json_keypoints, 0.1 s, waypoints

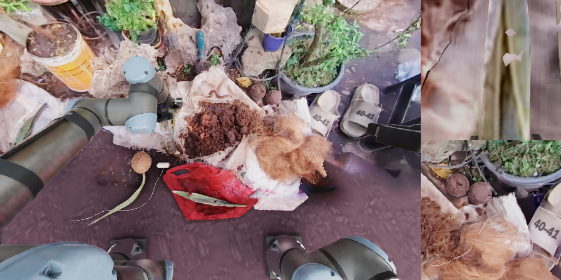R 370 -366 434, 50 0 -86, -2 -100 -1, 88. L 587 148 56, 8 -5 -100, -9 99 -5, 41. Camera 273 -17 735, 25 -1 -97, -2 -100 0
{"right": {"points": [309.5, -365.6, 537.5, 371.4, -312.4, 434.4, 368.8, -420.0, 433.4]}, "left": {"points": [577.3, 153.4, 175.0, 584.5, 177.9, 53.9, 590.3, 117.7, 57.2]}}

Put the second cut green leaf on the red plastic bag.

{"left": {"points": [576.5, 152.9, 174.7, 584.1, 173.0, 53.9, 589.0, 122.1, 56.6]}}
